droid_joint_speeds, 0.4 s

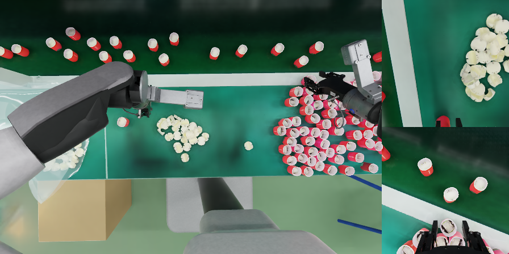R joints 30 76 -59 -113 84 34 -20, 423 -269 58, 52 18 -84, 34 -94 1, 41. L joints -96 55 123 -109 -23 42 -51, 353 232 57, 0 1 -100, -100 7 0, 26. Camera 281 117 731, 0 -1 -100, -1 -100 1

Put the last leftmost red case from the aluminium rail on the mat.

[-0.03, -0.06, -0.04, 0.07, -0.07, -0.05, 0.02, 0.43, 0.15, -0.42, -0.09, -0.49, 0.13, 0.29, 0.10, 0.39]
